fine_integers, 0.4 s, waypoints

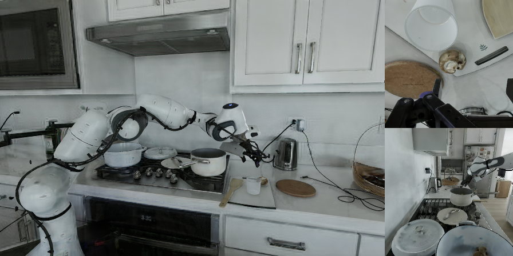R 832 -162 128, 47 3 -88, -3 100 2, 80. Camera 52 -815 476, 54 83 -16, 84 -55 -1
83222,-16225,12809,-321,26515,310,8030

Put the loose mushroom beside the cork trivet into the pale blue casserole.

86614,-18870,10768,-1882,25636,508,8041
